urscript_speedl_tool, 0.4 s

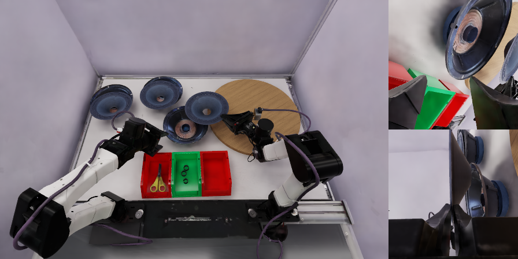R 135 705 484, -60 10 80, 7 99 -7, 2. L -133 727 383, 28 73 62, 42 -68 60, 58. Camera 856, 0 86 51, 100 0 0

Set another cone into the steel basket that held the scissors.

speedl(in_tool([-0.084, -0.005, 0.036, 0.01, -0.26, -0.03]), a=5) # right
rq_move(255) # right
speedl(in_tool([0.129, -0.001, 0.019, -0.28, 0.26, -0.27]), a=5) # left
rq_move(85) # left
